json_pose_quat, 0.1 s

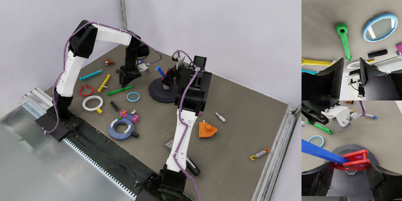R 459 17 100, 0 97 -26, 100 0 0, 70. L 319 205 53, -23 -4 -97, -49 -86 15, 36. Camera -230 -399 776, 54 42 -73, 60 -80 -1
{"right": {"position": [0.459, 0.017, 0.100], "rotation": [0.431, -0.562, -0.559, -0.431], "gripper": 0.070}, "left": {"position": [0.319, 0.205, 0.053], "rotation": [0.050, 0.958, -0.262, -0.107], "gripper": 0.036}}

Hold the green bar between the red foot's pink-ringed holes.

{"right": {"position": [0.458, 0.016, 0.100], "gripper": 0.029}, "left": {"position": [0.320, 0.216, 0.058], "rotation": [-0.039, 0.958, -0.253, -0.128]}}
